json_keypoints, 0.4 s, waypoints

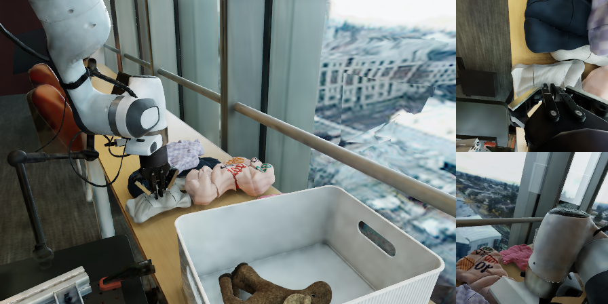R 427 415 35, 2 0 -100, 99 17 2, 11. Camera 295 -420 527, 35 85 -39, 92 -38 0
{"arm": {"points": [424.8, 415.0, 154.6, 412.1, 412.4, 34.3, 442.3, 417.7, 34.9]}}

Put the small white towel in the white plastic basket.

{"arm": {"points": [448.6, 334.3, 335.0, 438.6, 332.3, 215.0, 458.7, 335.9, 215.0]}}
